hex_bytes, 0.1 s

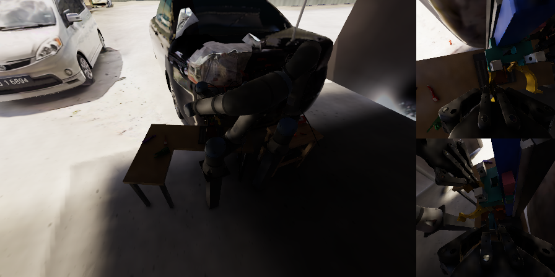R 108 750 969, -59 76 -25, 2 33 94, 16. L -21 729 927, 6 97 22, 98 -1 -22, 9. Camera 1448, 0 71 70, 100 0 0

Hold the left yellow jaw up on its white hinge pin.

8057FD806800800800FE9800800800800800800FEF
